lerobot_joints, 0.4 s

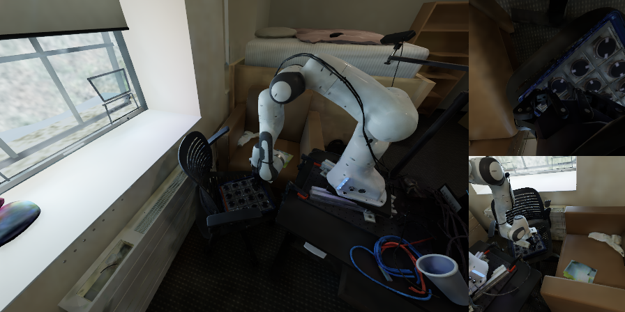R joints 5 68 0 -125 2 192 -5, 396 24 -240, -3 -2 -100, -12 99 -2, 45. Camera 117 684 618, 44 -63 -65, -82 -57 0
{"j1.pos": 5.0, "j2.pos": 68.5, "j3.pos": 0.1, "j4.pos": -124.9, "j5.pos": 2.3, "j6.pos": 192.0, "j7.pos": -5.4, "grip.pos": 51}

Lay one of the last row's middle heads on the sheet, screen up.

{"j1.pos": -6.7, "j2.pos": 58.9, "j3.pos": -1.9, "j4.pos": -132.4, "j5.pos": -4.7, "j6.pos": 190.1, "j7.pos": -11.2, "grip.pos": 30}
